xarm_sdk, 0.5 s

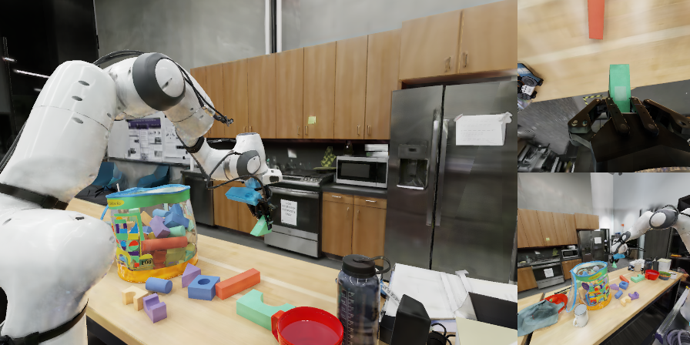R 711 13 156, 25 -3 -97, 26 97 3, 31. Camera -173 -478 490, 86 50 -14, 50 -87 -3
arm.set_servo_cartesian([711.1, 12.7, 156.2, 178.0, 14.6, 164.7])
arm.set_gripper_position(295)

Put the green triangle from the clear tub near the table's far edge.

arm.set_servo_cartesian([729.1, -10.0, 94.6, 179.9, 17.4, 161.6])
arm.set_gripper_position(4)
